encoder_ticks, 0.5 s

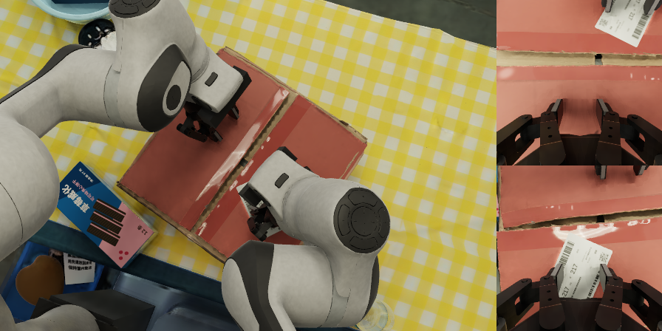R joints 50 -23 -26 -157 10 149 -97, 375 -30 220, 9 33 -94, 94 -35 -3, 45. L joints -45 -1 34 -132 -24 127 64, 475 89 217, -9 -33 -94, -96 26 0, 41. Camera 248 -42 1102, 19 7 -98, 35 -94 0
2619,1787,1758,261,2167,3746,941,45,1536,2033,2429,542,1770,3495,2780,41

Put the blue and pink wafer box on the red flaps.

2618,1781,1758,255,2166,3746,941,45,1536,2033,2429,542,1770,3495,2780,41
